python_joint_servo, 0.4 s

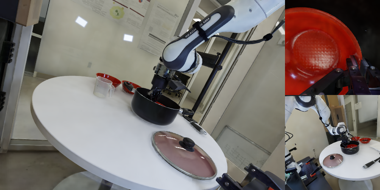R joints -10 45 7 -105 -12 150 -16, 639 -38 51, 1 -3 -100, -37 93 -3, 9. Camera 136 474 275, 73 -64 -24, -54 -75 38
arm.servo_j([-0.179, 0.783, 0.120, -1.826, -0.216, 2.621, -0.278])
arm.gripper.move(0.009)

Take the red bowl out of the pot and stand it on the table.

arm.servo_j([-0.193, 0.712, 0.134, -1.861, -0.204, 2.585, -0.286])
arm.gripper.move(0.000)
